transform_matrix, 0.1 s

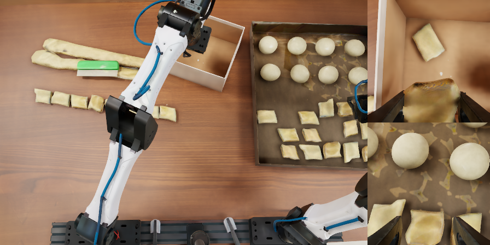R 352 -477 85, 63 9 -77, 13 -99 -1, 48. L 527 -4 126, 38 -12 -92, -33 -94 -2, 44. Camera 38 27 919, 29 0 -96, -2 -100 -1
right matrix: 0.768 0.131 0.627 0.352 0.097 -0.991 0.089 -0.477 0.633 -0.008 -0.774 0.085; gripper: 0.048
left matrix: 0.863 -0.328 0.385 0.527 -0.306 -0.945 -0.118 -0.004 0.402 -0.016 -0.915 0.126; gripper: 0.044

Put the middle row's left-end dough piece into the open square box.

right matrix: 0.768 0.132 0.627 0.352 0.097 -0.991 0.089 -0.477 0.633 -0.008 -0.774 0.085; gripper: 0.049
left matrix: 0.872 -0.361 0.330 0.534 -0.339 -0.933 -0.124 -0.013 0.352 -0.004 -0.936 0.073; gripper: 0.042
